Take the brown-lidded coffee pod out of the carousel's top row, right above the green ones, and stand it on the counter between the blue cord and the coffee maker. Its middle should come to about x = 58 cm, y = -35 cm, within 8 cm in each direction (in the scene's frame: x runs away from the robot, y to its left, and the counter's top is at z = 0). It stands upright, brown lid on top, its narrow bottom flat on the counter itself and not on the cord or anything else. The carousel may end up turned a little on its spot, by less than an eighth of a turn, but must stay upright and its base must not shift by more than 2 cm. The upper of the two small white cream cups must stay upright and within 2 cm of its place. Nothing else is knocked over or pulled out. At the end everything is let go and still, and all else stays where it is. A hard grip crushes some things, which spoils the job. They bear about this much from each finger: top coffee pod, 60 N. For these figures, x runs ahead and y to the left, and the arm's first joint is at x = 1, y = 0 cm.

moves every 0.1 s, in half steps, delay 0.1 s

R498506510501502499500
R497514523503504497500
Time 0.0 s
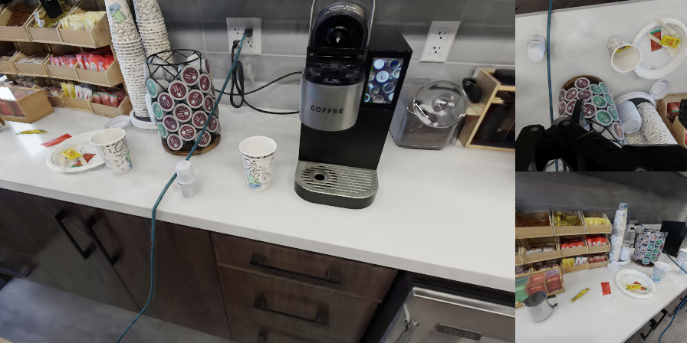C538 R414518371491594532408480533089e350460251

R495528547510514488500
R491540569516524476500
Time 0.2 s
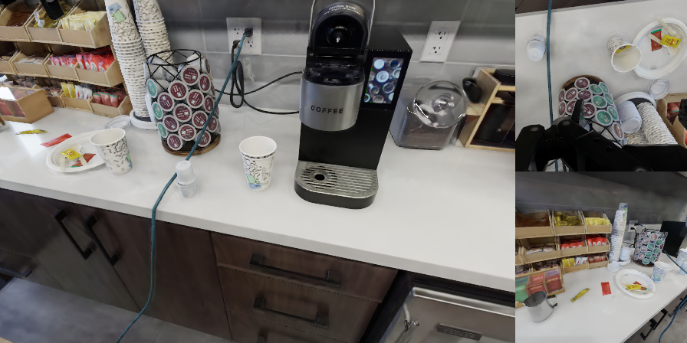C538 R414519372492594533408480533089e350460251

R486552585522532468494
R486560587524538464494
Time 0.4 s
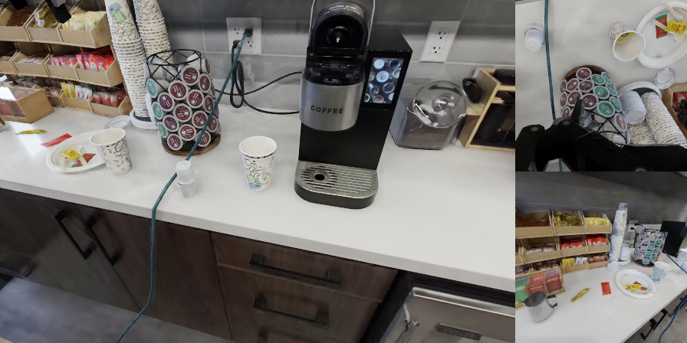C538 R413521378498593537409483537088e349460252

R492564585525542460490
R498564582525544460495
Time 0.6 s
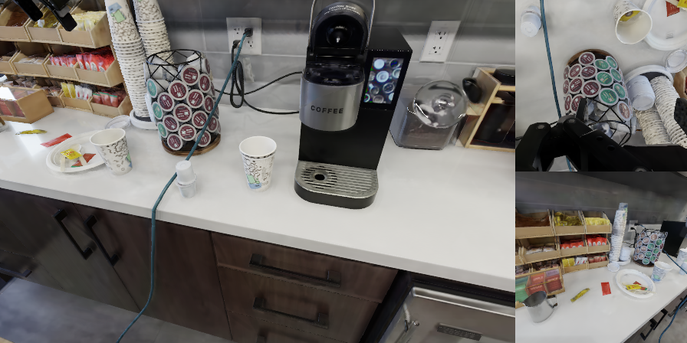C538 R411526386510590543411488545082e347460253

R502564584527544458490
R503564585528542460495
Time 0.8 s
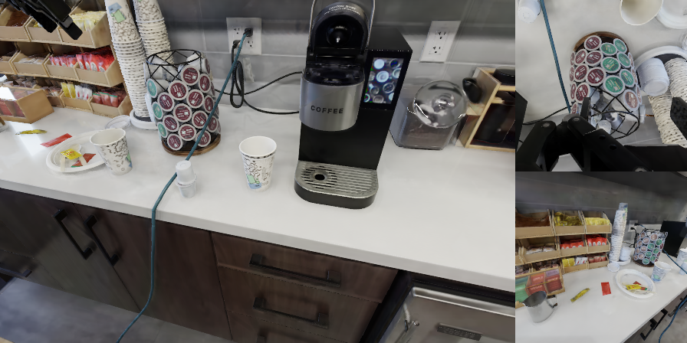C538 R410530392524585547416494554077e343459257

R508558584528540463491
R507546562519530474500
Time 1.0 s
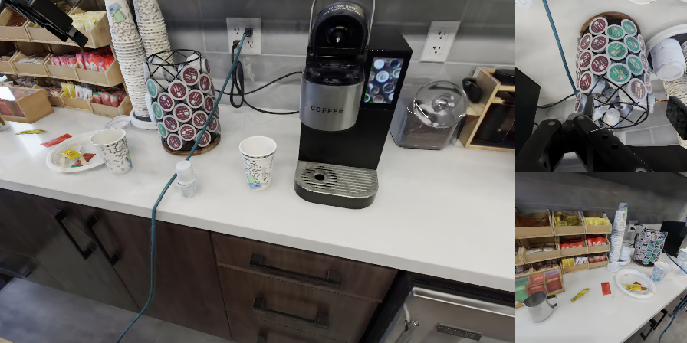C538 R409535399538579549421499562071e338458265

R510534557519526476500
R513524546516522482500
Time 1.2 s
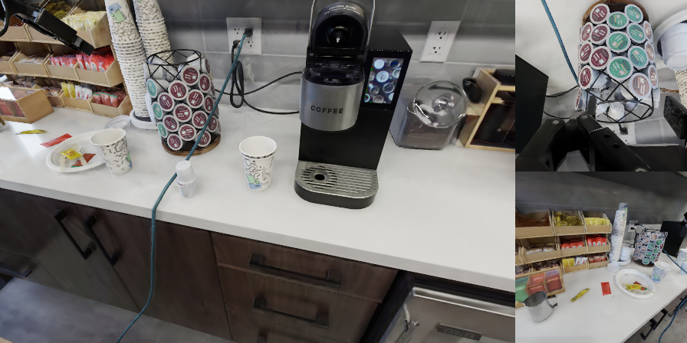C538 R409540404547573550426501568067e332458274

R513516554518524478500
R513516546515522481500
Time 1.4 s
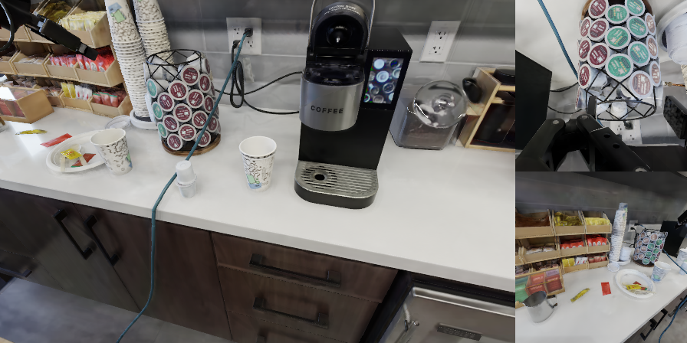C538 R409543407552570550430501571067e328460281

R514516558518526472500
R514512544513522473500
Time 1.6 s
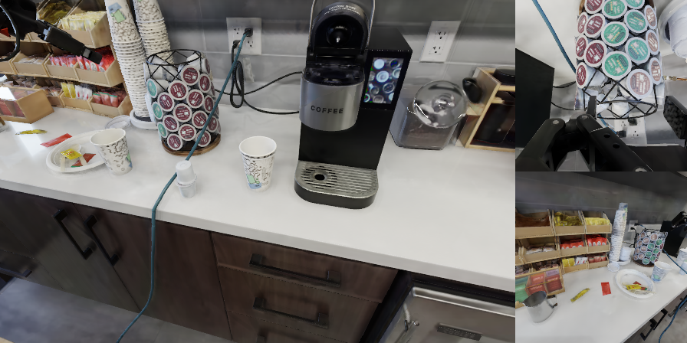C538 R409545410555567550433500574067e324461286

R518522557518528467500
R522530567519534459500
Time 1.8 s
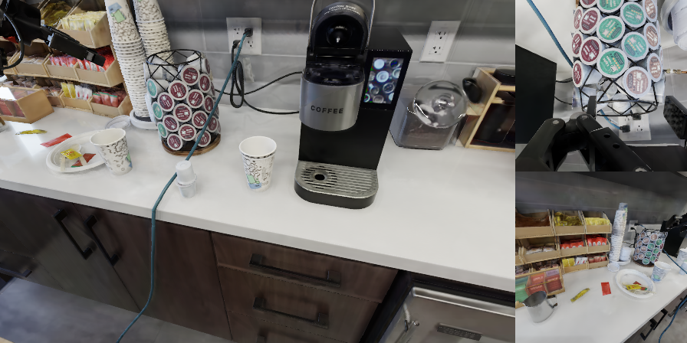C538 R408547415561562549438500578067e316467295

R529538580524538455500
R533544584525542451500
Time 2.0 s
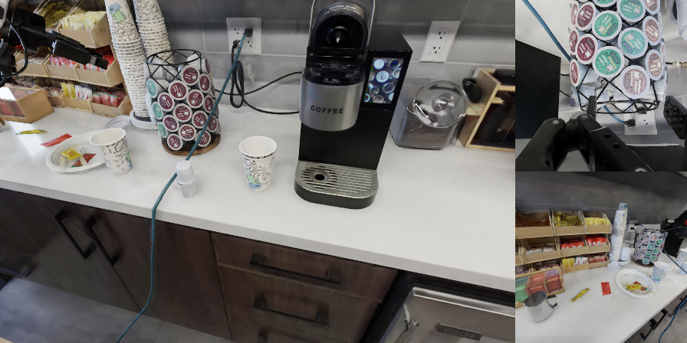C538 R408550420568556547444499583067e308474303

R539538573521534455500
R542530562515528461500
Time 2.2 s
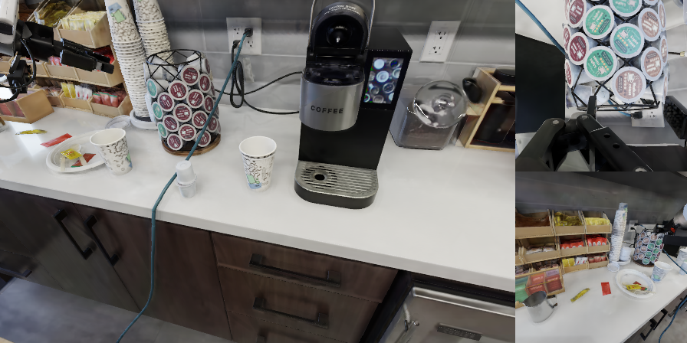C538 R409553424574551545449498586067e301483310

R538516546509518472500
R532504536506512480500
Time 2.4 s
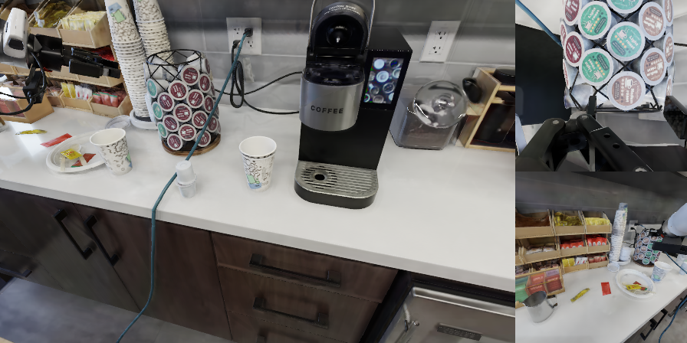C538 R410557428581542541455499589067e294496317

R523496525503508489500
R514494517503506494500
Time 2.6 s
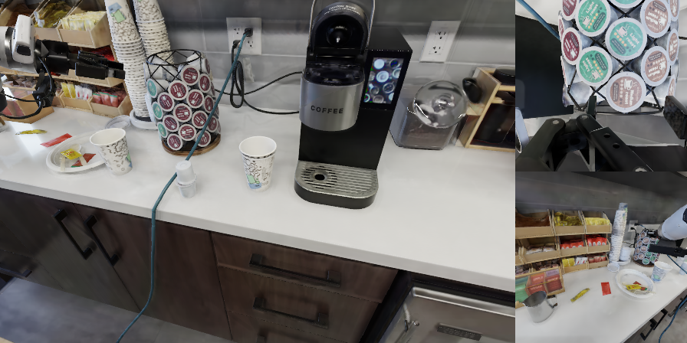C538 R413559430584537539458500591067e292503321

R510496513
R507498510
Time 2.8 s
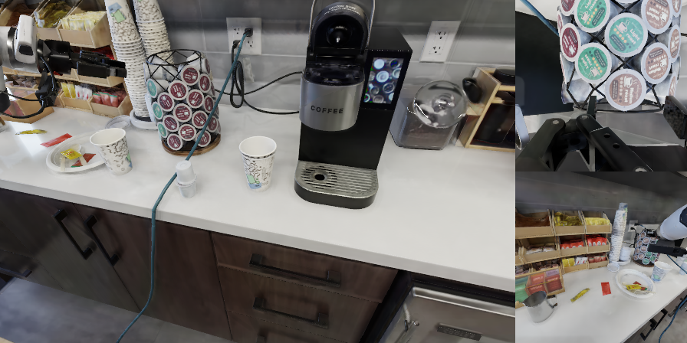C538 R414558431585535539458501591067e292505322

R507500510
R508500509
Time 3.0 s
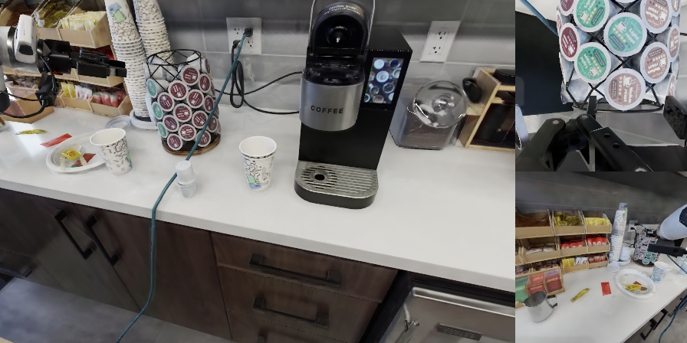C538 R414558431585535539458500591067e292505322

R505500509
R504502507
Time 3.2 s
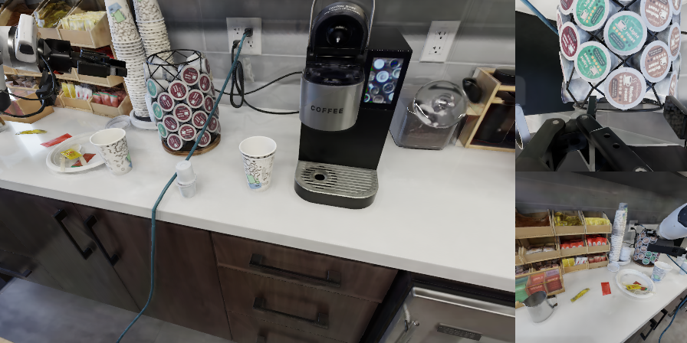C538 R414558432586535538459500591067e292505322

R504502504
hold
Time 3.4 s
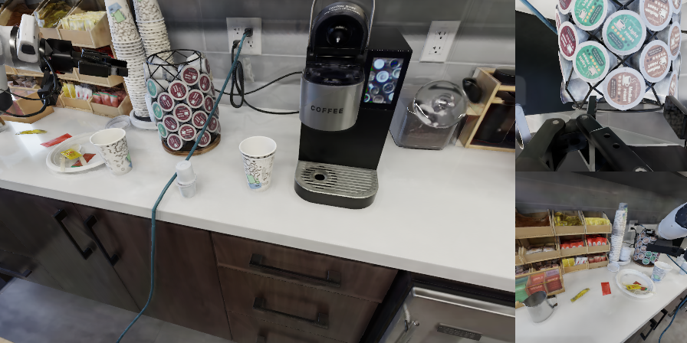C538 R414558432586535537460500592067e293506323

hold
hold
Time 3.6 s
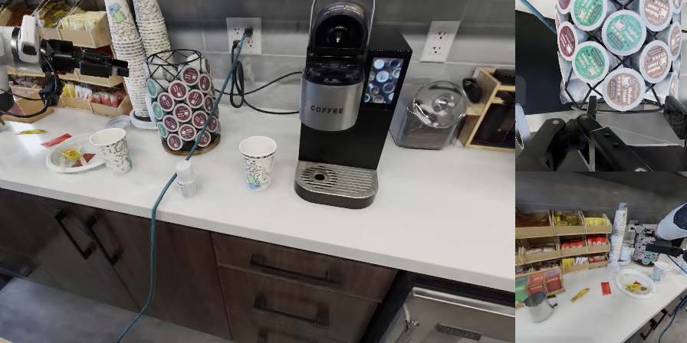C538 R415558433586534537460500592067e293506323

hold
hold
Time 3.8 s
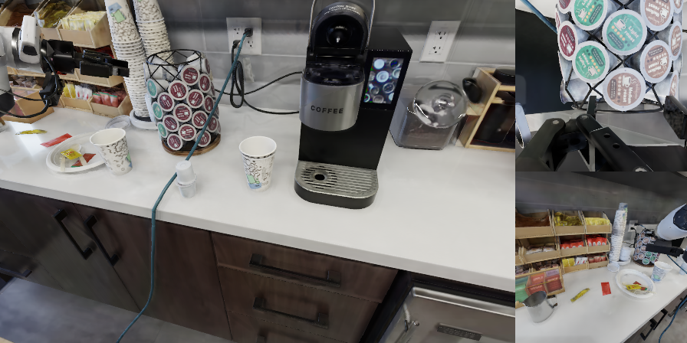C538 R415558433586534537460500592067e293507323

hold
R501500501
R507502504
R520506509
R531508515500496500500
R532510516
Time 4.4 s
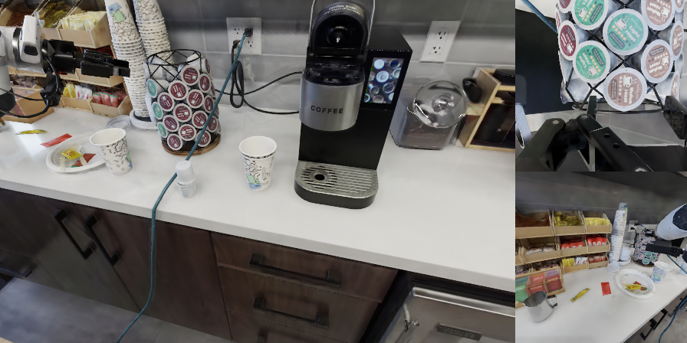C538 R416558433586534537461500592067e293507324

R529510519
R524510519500494500500
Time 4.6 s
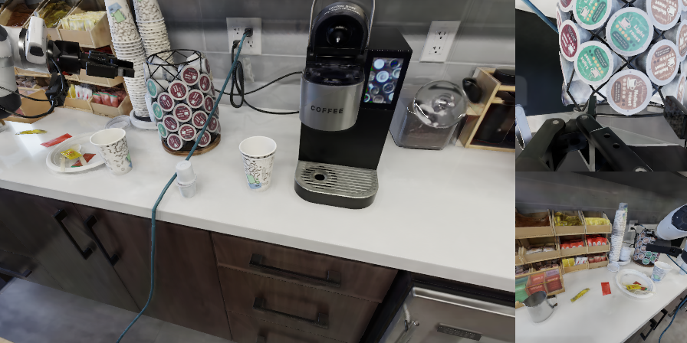C538 R418559433587534536461500592067e294507326

R519508520500494500500
R515508519500492500500
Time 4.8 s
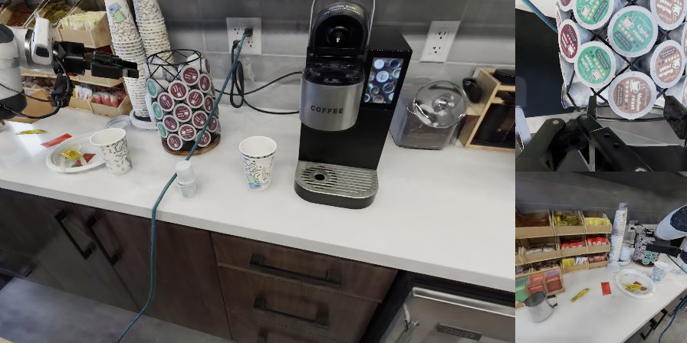C538 R421560434587534536461500592067e296508328

R515506519500492500500
R514506517500494500500
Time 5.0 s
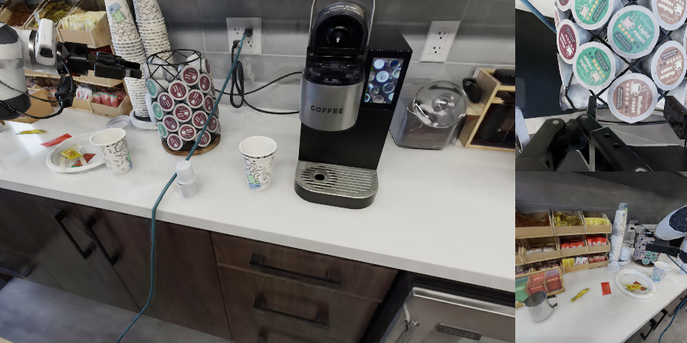C538 R422560435587534536461500592067e297508329

R514506517500494500500
R507504516500494500500
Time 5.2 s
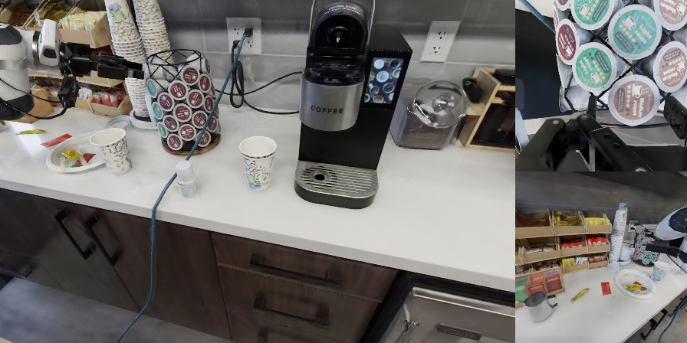C538 R423561435587534536461500592067e297509330

R504502513500494500500
R500500511500494500500
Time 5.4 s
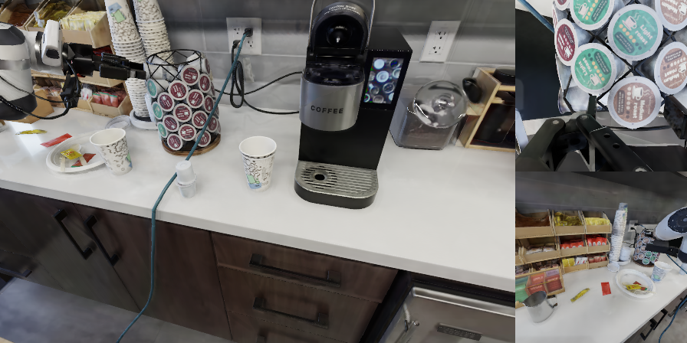C538 R424561436587534536461501592067e298509331

R498500510500494500500
R498500510500494500500
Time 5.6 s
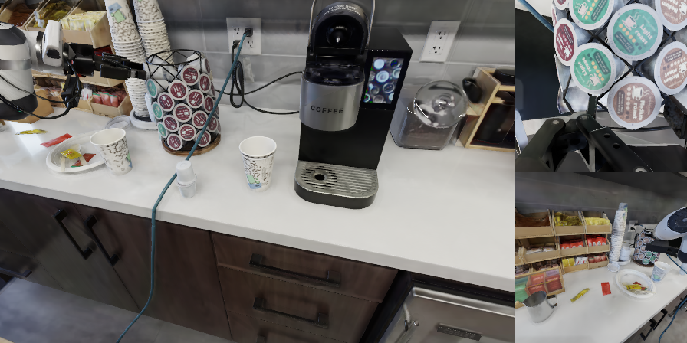C538 R424561436587534536461500592067e298509331

R500500508
R501500504
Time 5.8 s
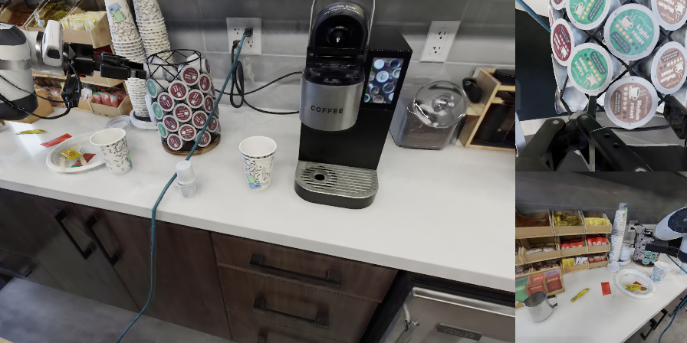C538 R424561436586534537460500592067e298509331

hold
hold
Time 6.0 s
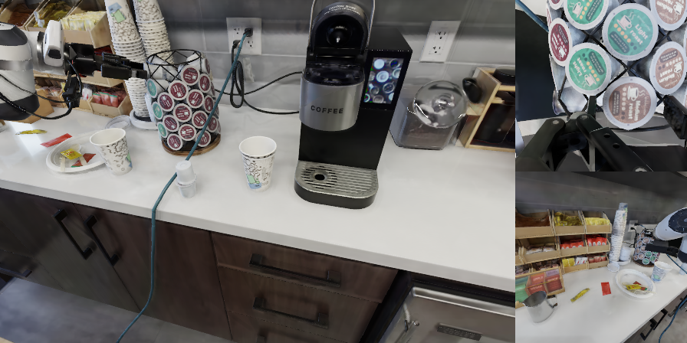C538 R424561437586534538459500591067e298509332

hold
hold
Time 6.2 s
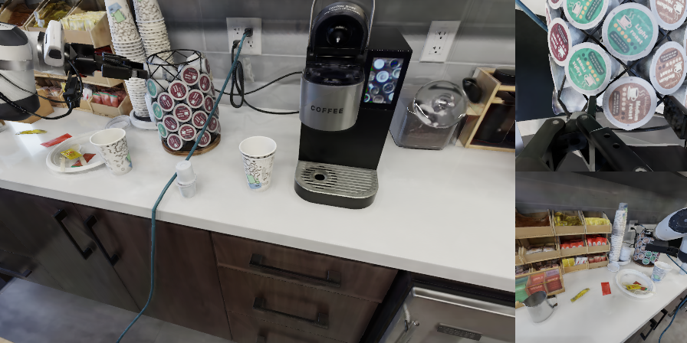C538 R424561437586534539459500591067e298509332

R499500499500498500460
R499500499500500500460
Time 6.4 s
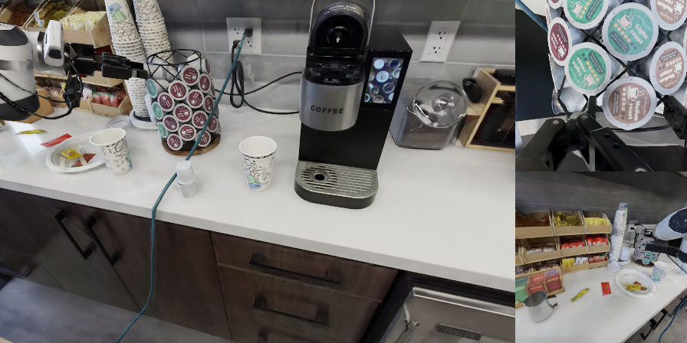C538 R424561437586534539459500591065e298509332

R499500499500500500460
R500500497500500500460
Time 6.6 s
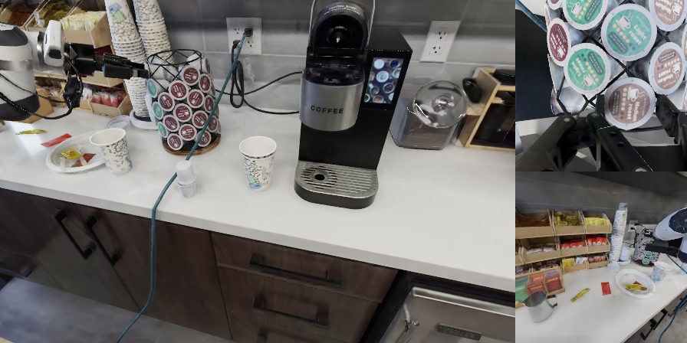C538 R424561437585534539458500591051e298509332

R500500497500500500460
R500500497500500500460
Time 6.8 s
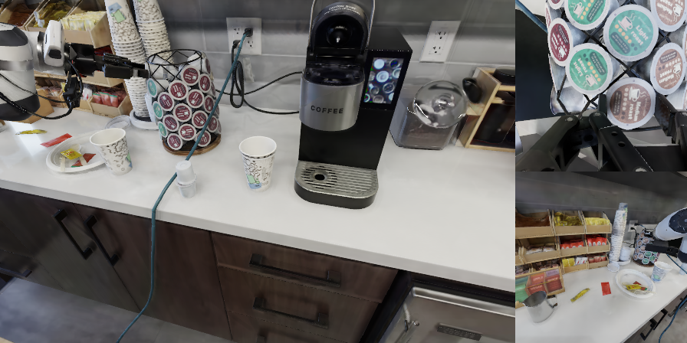C538 R424561437585534539458500591049e298509332

R500500497500500500460
hold
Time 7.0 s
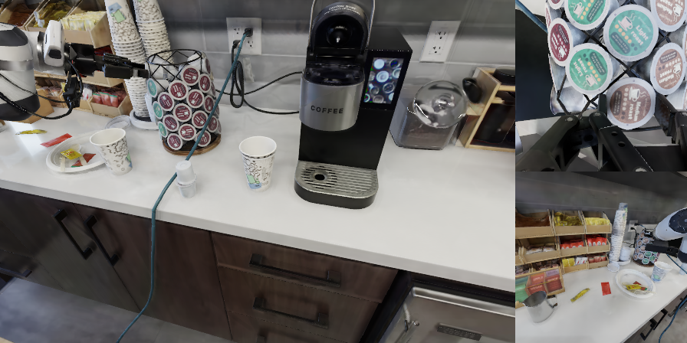C538 R424561437585534539458500591049e298509332

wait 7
R496498496
R492498494
R478494488
R465490484
R450486476
R440482472
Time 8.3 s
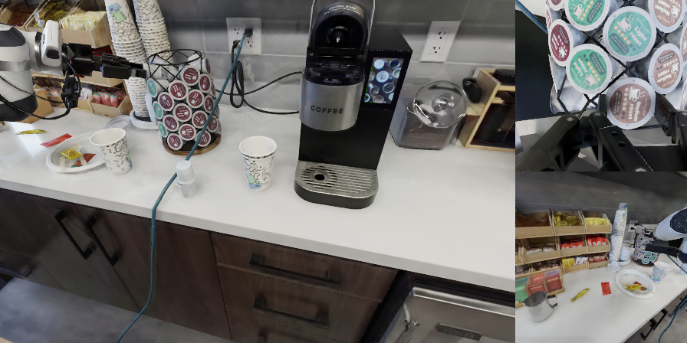C538 R422561437585534540458500591049e297509330

R433478467
R430474461
